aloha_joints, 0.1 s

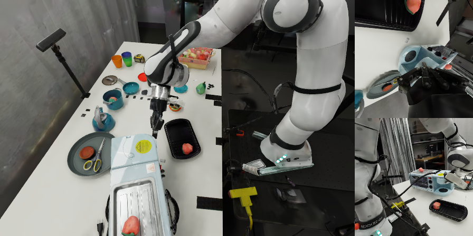R joints -36 27 27 -119 45 127 -73, 565 55 170, 4 73 -68, -50 60 62, 0. Camera 411 467 823, 8 -63 -78, -99 -13 0
[-0.632, 0.475, 0.475, -2.077, 0.792, 2.211, -1.281, 0.00]

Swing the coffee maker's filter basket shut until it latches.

[-0.628, 0.478, 0.495, -2.081, 0.837, 2.251, -1.309, 0.00]
